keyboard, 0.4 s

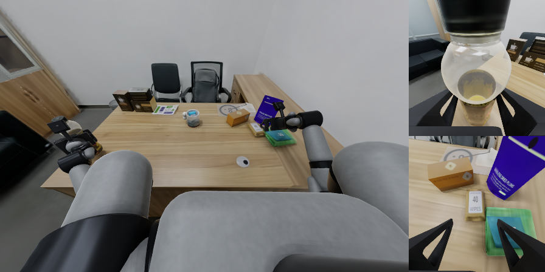R 383 434 515, -13 70 70, 98 0 18, 88. L -598 402 381, -65 22 73, 75 0 67, 67. Base. Camera 553, 1 72 69, 100 -1 0

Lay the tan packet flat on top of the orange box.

L> x41
